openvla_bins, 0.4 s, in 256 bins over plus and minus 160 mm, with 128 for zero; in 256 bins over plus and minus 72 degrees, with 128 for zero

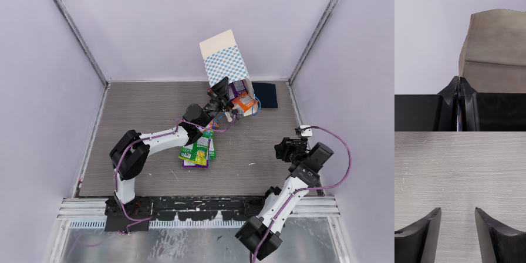R 361 64 872, -9 -54 83, 99 0 11, 44. L 112 -192 783, 67 -74 -5, 45 34 83, 3. Camera 972, -2 -50 -87

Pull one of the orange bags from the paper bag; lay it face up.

128 127 127 133 158 80 129 142 94 127 118 117 135 0
